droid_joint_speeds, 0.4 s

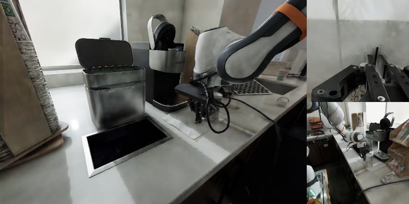R joints -12 13 19 -131 -21 143 111, 525 51 22, 1 -14 -99, 100 4 0, 15. Camera 265 487 313, 74 -53 -42, -57 -82 3

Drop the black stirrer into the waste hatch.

[0.00, 0.04, -0.01, 0.00, -0.03, 0.03, 0.03, 0.83]
